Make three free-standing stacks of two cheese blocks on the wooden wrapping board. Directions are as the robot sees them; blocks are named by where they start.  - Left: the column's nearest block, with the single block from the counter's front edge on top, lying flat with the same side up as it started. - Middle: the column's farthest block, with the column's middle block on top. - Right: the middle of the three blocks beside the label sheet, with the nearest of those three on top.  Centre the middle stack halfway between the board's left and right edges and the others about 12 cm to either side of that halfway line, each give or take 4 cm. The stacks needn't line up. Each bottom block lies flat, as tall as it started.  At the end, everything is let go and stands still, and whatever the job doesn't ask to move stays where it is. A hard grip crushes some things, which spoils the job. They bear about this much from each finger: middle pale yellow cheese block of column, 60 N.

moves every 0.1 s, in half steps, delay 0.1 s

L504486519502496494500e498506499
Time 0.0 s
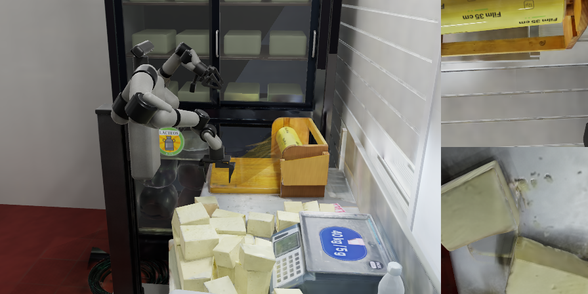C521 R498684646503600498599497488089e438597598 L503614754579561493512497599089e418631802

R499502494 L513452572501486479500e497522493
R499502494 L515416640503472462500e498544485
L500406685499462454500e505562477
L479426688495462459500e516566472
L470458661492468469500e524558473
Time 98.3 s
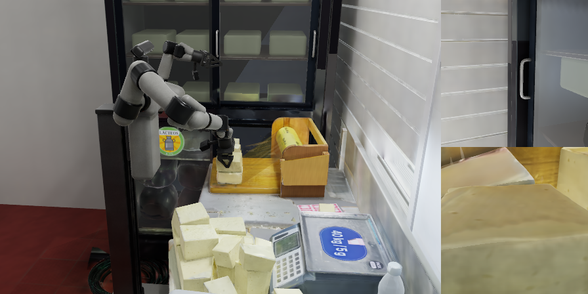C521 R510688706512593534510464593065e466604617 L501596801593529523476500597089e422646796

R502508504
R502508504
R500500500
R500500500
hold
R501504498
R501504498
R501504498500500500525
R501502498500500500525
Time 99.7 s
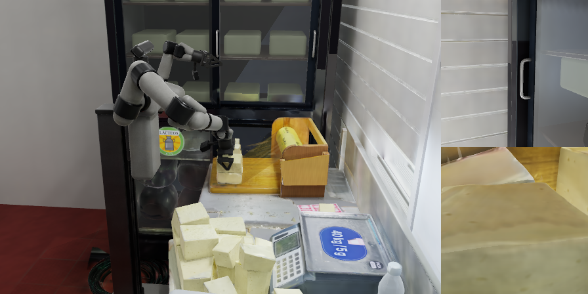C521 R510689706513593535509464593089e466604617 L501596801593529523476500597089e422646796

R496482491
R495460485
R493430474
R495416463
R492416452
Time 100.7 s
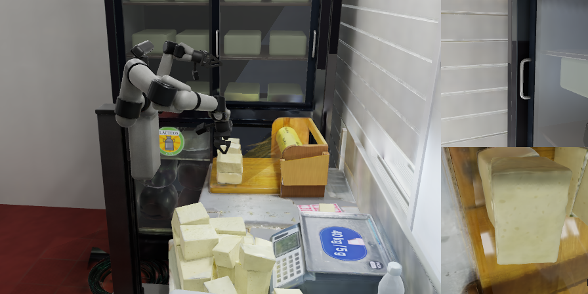C521 R506665693512593535509464593089e453587609 L501596801593529523476500597089e422646796

hold
hold
hold
hold
hold
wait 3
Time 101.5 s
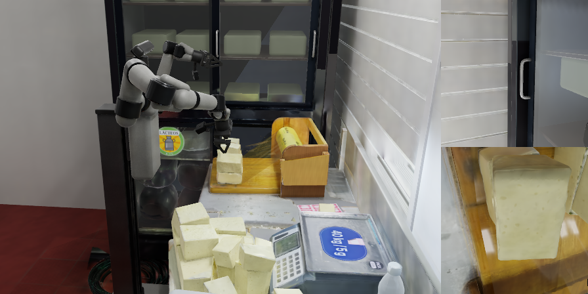C521 R506664693512593535509464593089e452587609 L501596801593529523476500597089e422646796

hold
hold
hold
hold
hold
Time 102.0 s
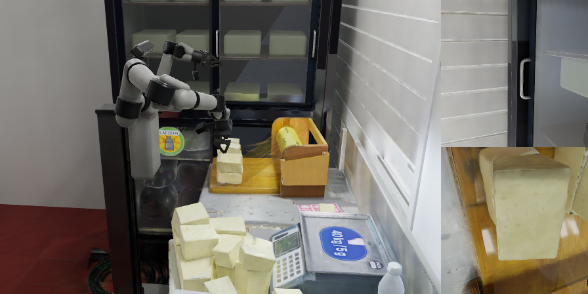C521 R506664693512593535509464593089e452587609 L501596801593529523476500597089e422646796

hold
hold
hold
hold
hold
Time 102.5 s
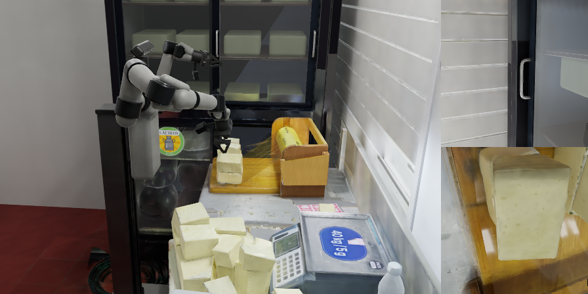C521 R506664693512593535509464593089e452587609 L501596801593529523476500597089e422646796

done
